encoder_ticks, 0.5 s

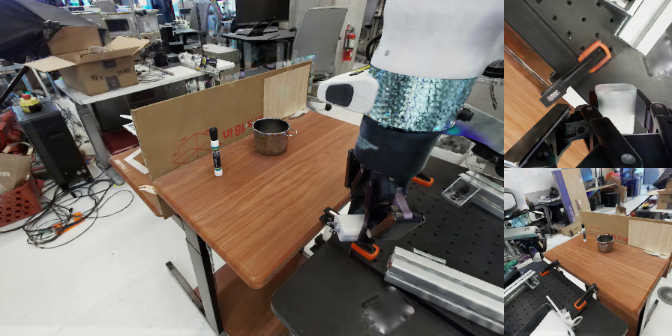R joints 19 -1 13 -169 1 169 -20, 282 177 72, 1 1 -100, -78 63 0, 39. Camera 199 449 347, 63 -52 -58, -65 -76 -2
2264,2036,2198,131,2059,3966,1826,39

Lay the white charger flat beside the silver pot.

2187,2015,2140,155,2056,3911,1786,1
